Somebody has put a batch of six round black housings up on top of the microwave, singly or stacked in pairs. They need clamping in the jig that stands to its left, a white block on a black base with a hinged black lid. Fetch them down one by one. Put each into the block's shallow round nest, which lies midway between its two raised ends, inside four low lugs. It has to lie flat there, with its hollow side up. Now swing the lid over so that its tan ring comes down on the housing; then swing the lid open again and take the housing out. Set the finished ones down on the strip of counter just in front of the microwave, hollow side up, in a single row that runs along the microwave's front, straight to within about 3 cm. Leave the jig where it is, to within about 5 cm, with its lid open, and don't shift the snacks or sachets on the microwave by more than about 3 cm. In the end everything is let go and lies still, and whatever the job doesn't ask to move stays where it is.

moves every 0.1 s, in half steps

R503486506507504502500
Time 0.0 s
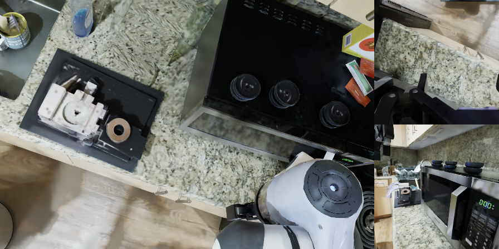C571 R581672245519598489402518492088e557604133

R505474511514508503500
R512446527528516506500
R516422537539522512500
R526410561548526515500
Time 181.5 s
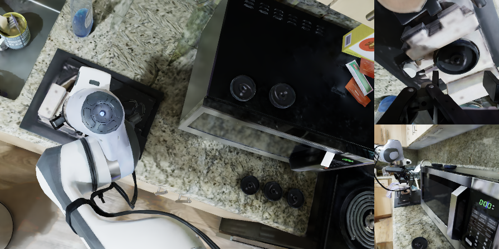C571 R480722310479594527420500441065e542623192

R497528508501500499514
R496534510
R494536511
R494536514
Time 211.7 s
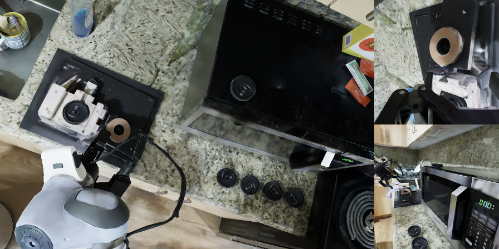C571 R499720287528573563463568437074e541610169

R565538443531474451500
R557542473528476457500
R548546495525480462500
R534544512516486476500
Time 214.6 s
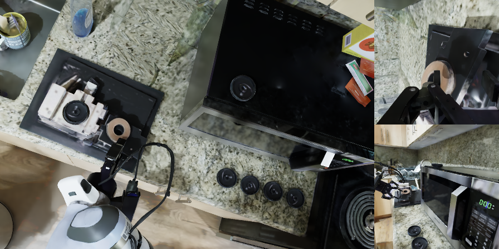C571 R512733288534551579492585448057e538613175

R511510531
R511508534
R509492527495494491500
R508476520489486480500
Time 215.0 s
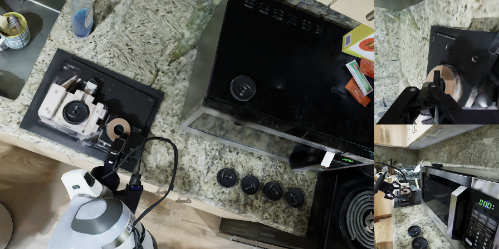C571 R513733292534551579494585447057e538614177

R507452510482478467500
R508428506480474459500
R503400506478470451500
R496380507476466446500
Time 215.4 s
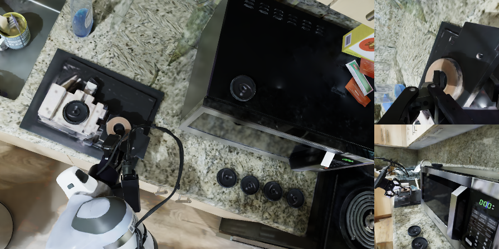C571 R512727293533552579519578440057e540612174

R477376508470458434500
R462380509466452427500
R446400513462448417500
R435420513458444413500
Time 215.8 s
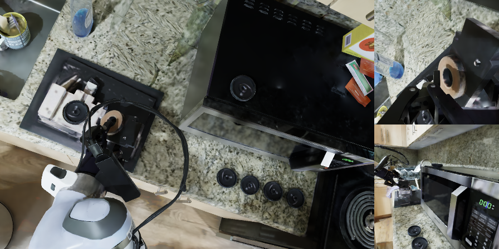C571 R505711295532553579559554440057e542609168

R430444514458442410500
R426460513457442409500
R432480518458442407500
R437496524455442407500
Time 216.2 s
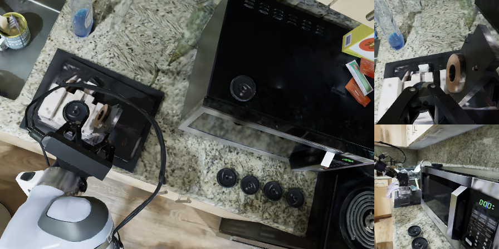C571 R495703297531553579591508459057e540610168

R444508531455440407500
R448514536455440407500
R447518537455440407500
R441522537455440407500
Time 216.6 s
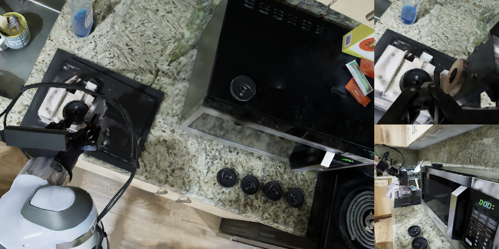C571 R487704302531554578591458493057e536613174

R440530533458444413500
R440538530461448419500
R447544523466456427500
R453548520469462436500
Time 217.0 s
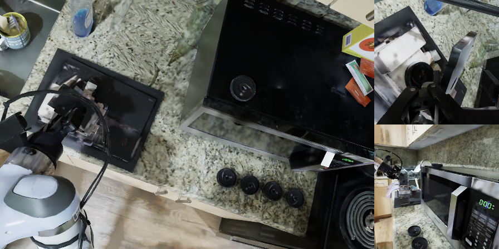C571 R479708306530555578565428525057e532618180

R461546515473468446500
R470542512477474453500
R479538509480478459500
R483534508484482463500
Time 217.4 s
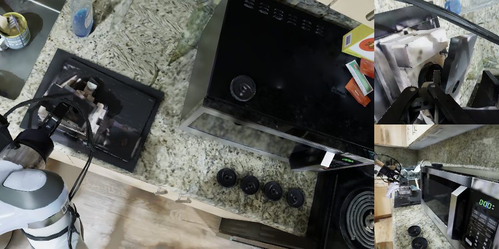C571 R474714308530556577543420541057e529622184

R489530505485484467500
R490526504488486470500
R494522503489488471500
R494520503492490474500
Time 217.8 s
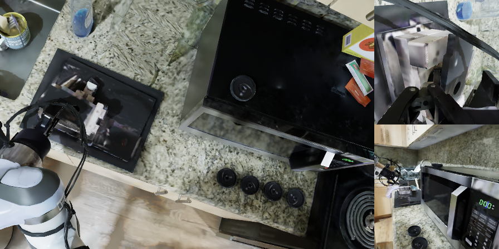C571 R472719309530557576531418549057e527624187

R496516501493494479500
R497512500496496484500
R499508499499498487500
R500506497499498490500
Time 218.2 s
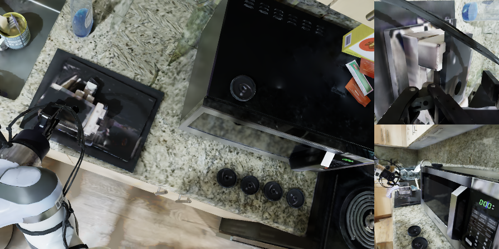C571 R472722309531557576526418551057e526626188

R499504496499500490500
R500502494500500492500
R499500493500500492500
R499500493500500492500
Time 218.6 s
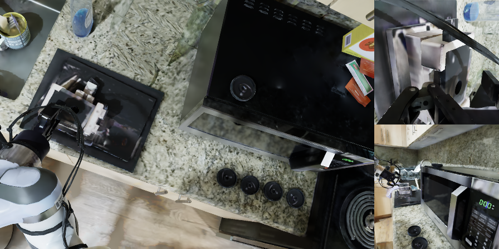C571 R472723308531557576525418551057e526626188

R497502491500500492500
R497504491500500492500
R497504491500500492500
R499504493499500493500
R500504492499502493500
R500504492499502493500
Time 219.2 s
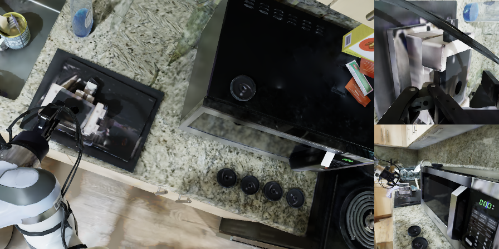C571 R471723308531557576525418551057e525626188

R500504492499502493500
R499504493
R499504496
hold
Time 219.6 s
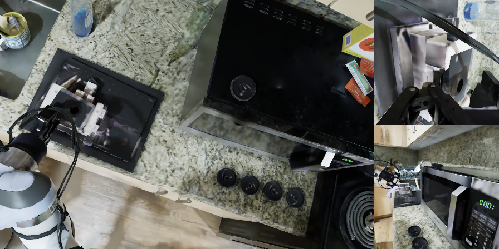C571 R471723307533556576522417551057e524626188

hold
R503500503
hold
hold
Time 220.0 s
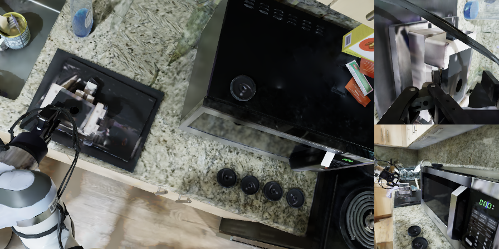C571 R472723307534556576522417551057e524627188

hold
hold
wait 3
R501498504
R503498509
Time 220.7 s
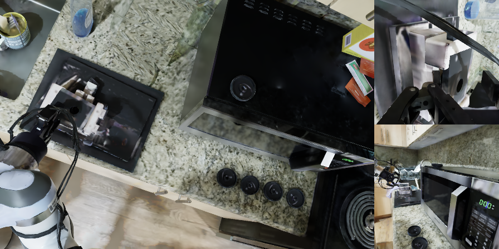C571 R471723307534556576522417551057e524627188

R505496511
R505498514
R505496517
R507494521
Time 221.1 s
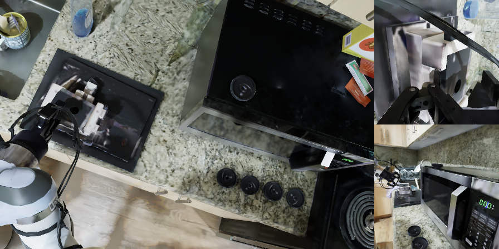C571 R472723308534556575522417551057e524627188

R511480523501500504500
R514466526503502506500
R524448519514516529500
R532432513524532549500
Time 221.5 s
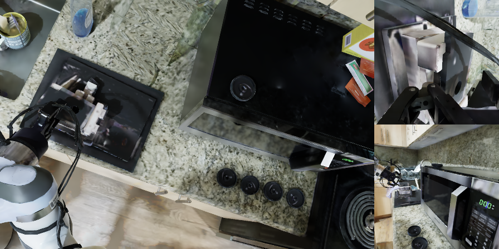C571 R472721309534557575530418549057e525626188

R550416500532546569500
R563408484538556580500
R574416468541562586500
R582428455542564590500
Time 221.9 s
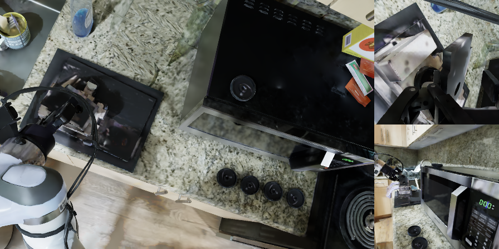C571 R478711309534556575569431520057e529621183

R582450447543566594500
R579466441545566596500
R575478439545566596500
R571484441545566596500
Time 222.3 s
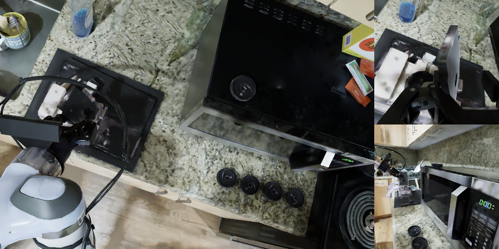C571 R487706303535556575593470479057e534615176

R575492448546564594500
R580498457549564594500
R589510462549562594500
R594520465549562594500
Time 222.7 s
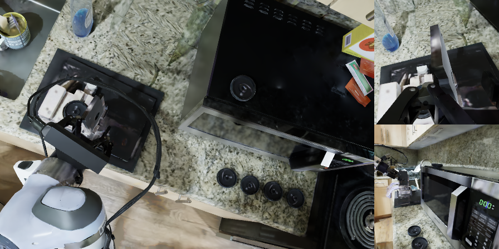C571 R497707299536555576581521446057e538612172

R594538465547560593500
R590552464546558592500
R572564465542550582500
R555570464538544572500
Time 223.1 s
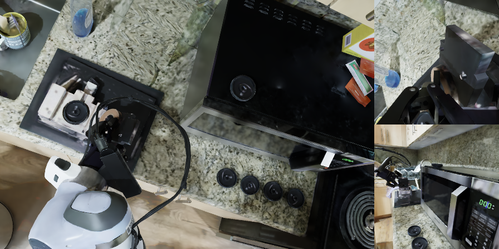C571 R511715296537553576544562435057e541611171

R533570471531534562500
R516568479529528553500
R503562486526526550500
R497556489526526550500
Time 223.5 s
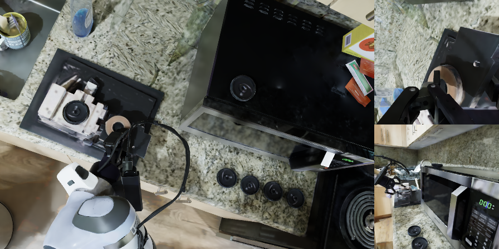C571 R514726293536553577514578440057e540612173

R492542486523522544500
R489530480522518537500
R485516470515510524500
R481508460511504514500
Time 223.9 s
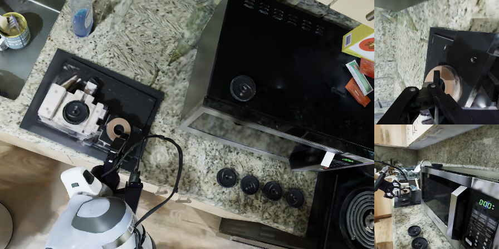C571 R513732291536554576494583445057e539613176

R474488450507502510500
R470472440504502510500
R459440443494510525500
R452412447484518541500
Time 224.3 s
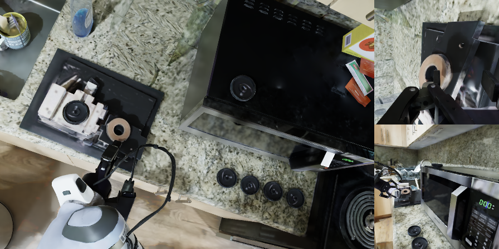C571 R507731285534558574484581443057e539612173

R441406476475520552500
R433408508472520557500
R431428541469520560500
R429448562468522562500
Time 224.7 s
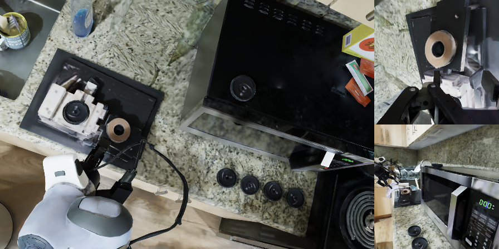C571 R497717286523578558454561436057e543609167

R428470578468522562500
R423484585468522562500
R427512592468520559500
R436532598469520557500
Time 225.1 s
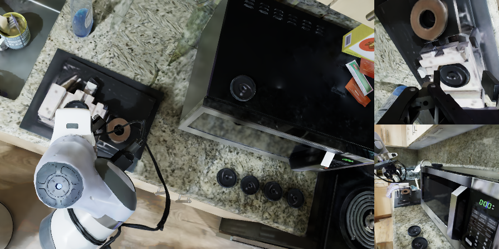C571 R487713296501591541430530435057e542612175

R448546594473518550500
R458552590475518543500
R469542571481514535500
R473530553485510525500
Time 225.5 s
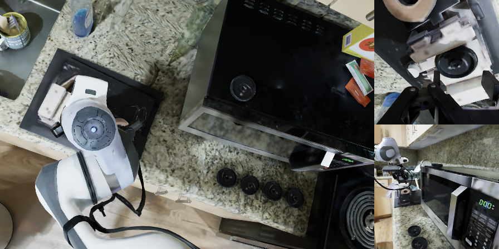C571 R482721308484594531420506440057e541620188

R482516531490504515500
R488504514494502508500
R493496504
R496494498
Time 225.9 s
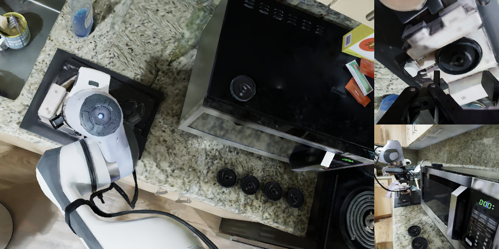C571 R480722311480594529419501441057e541623192

R500494497
R503496497
R506498497
R504498499
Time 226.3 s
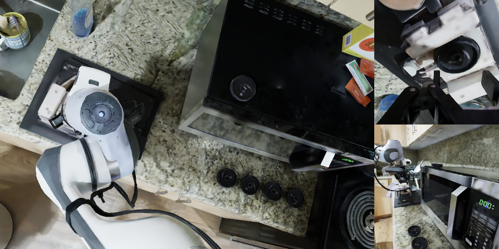C571 R480722311479594528419500441057e542623192

hold
hold
hold
hold
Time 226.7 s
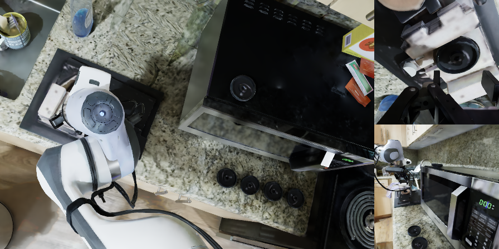C571 R480722310479594528419499441057e542623192

hold
hold
R501510501500498497517
R501520504500498497517
R500530506500500497514
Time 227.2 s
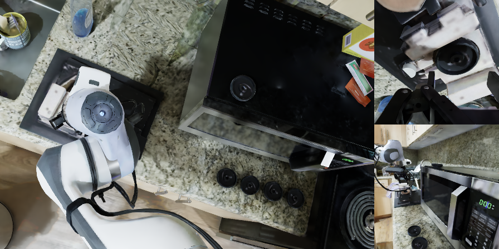C571 R480723310479594527419499441072e542623192

R500534506
R500534508
R500528508
R500524508
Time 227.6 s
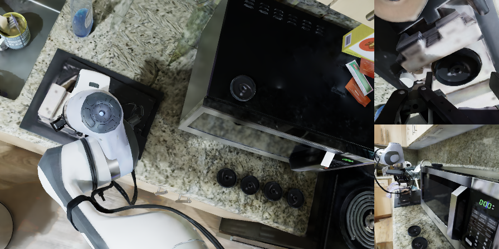C571 R480727309480595525420498441074e542625194

R500522508506500500500
R500520508506500500500
R501518507506500500500
R501514507507500499500
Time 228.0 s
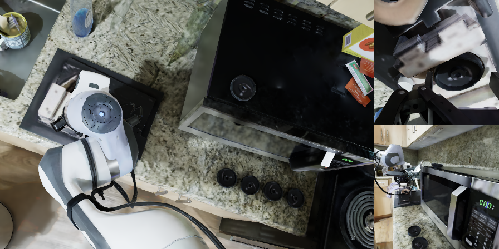C571 R480730310479595525420498441074e542626195

R503510506507500499500
R503506506507500499500
R504506504
R504504504
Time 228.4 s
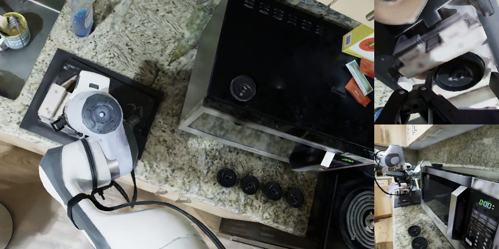C571 R479730310479594526420498440074e542626195

R503506503
R504506502
R503504500
hold
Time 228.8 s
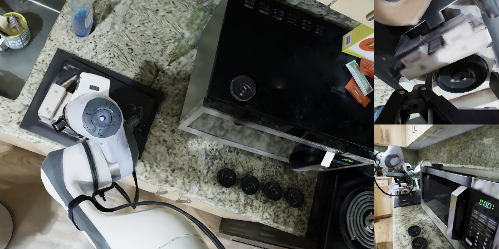C571 R480731310479594528420500440074e542626195

hold
hold
hold
hold
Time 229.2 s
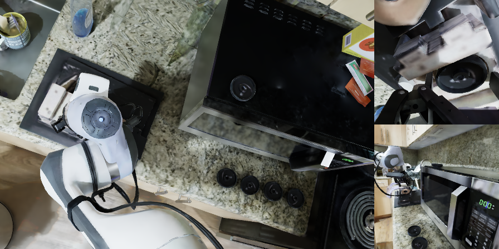C571 R480731310480594528420501440074e541626195

R501496499
R503496500
R503496500
R501496499
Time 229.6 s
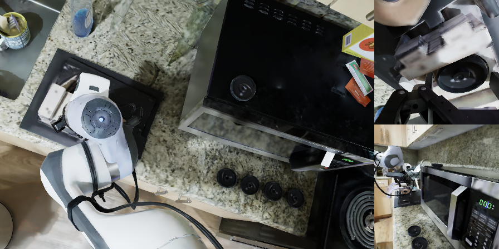C571 R480731311480594528420500441074e541626195

hold
hold
hold
hold
hold
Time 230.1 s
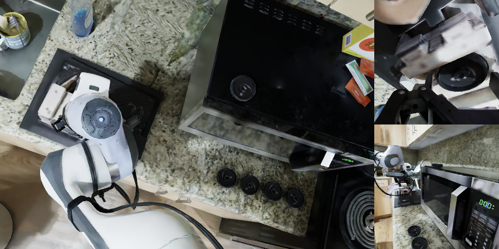C571 R480730311480594528420501441074e541626195

R500502497497500500460
R500502497497500500460
R500502497497500500460
R500502497497500500460
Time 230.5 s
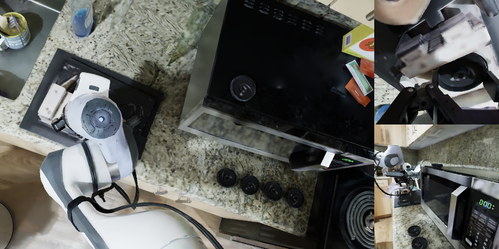C571 R480730310480594528420500441061e541626195

R500504500499500501460
R500502500500500500460
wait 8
R500486500
R500468500
R500446500
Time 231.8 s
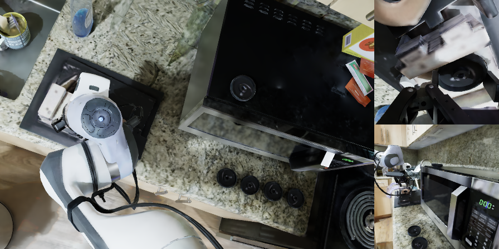C571 R480730310480594528420501441061e542625194

R499424501
R506406497501502501490
R510398493503504503490
R547420466507516507490
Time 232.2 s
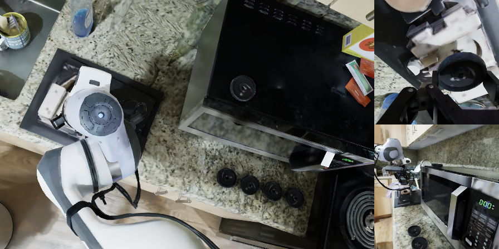C571 R482718310481594529419502442061e543621189

R583442440510526510490
R621468412514536512490
R642482394520540512490
R655490387522542512490
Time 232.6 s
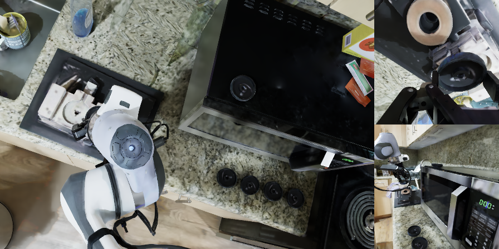C571 R497715302483591538410501456061e547613177

R657492386521544510490
R659498397520542509490
R656502412518540507490
R653510428514538506490
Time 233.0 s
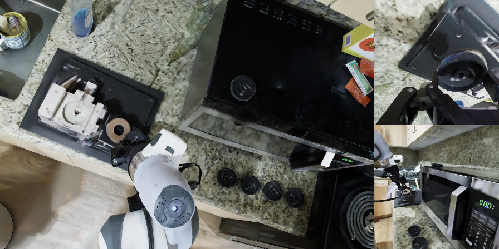C571 R521718288489587548403501476061e552606162

R650516442513536505490
R648520455511534503490
R647522462511532500490
R644522468511530500490
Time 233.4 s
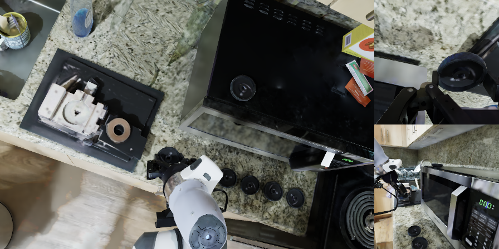C571 R544724280498586551400500495061e554605157

R641524471511530500490
R624526476506524500490
R608528483503520500490
R578532497497514500490
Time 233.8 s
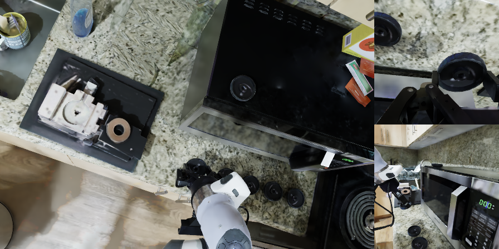C571 R564730274505586551400501508061e557605158

R559538510493508501490
R545544518490502501490
R538546525487500501490
R529540528486498503490
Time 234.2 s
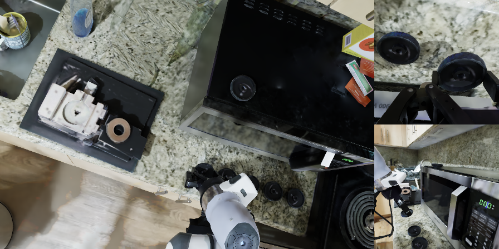C571 R571737273506589545401500512061e559606162

R519536529487496501490
R511528529490496501490
R506524527493496501490
R505520526493496501490
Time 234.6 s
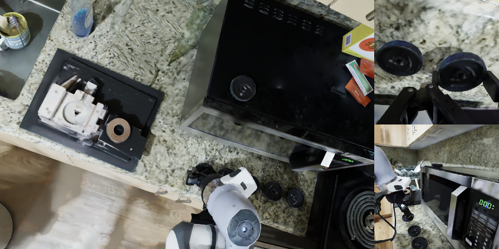C571 R572742273505592539401500512061e560608167

R505518523493496501490
R505514523494496500490
R507510521
R507508521497496500490
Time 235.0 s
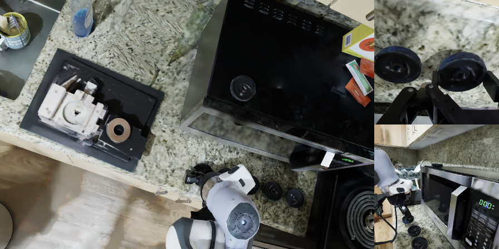C571 R572745273504593536401500512061e561609170

R508508520
R508506520496496498490
R508504520
R507500521
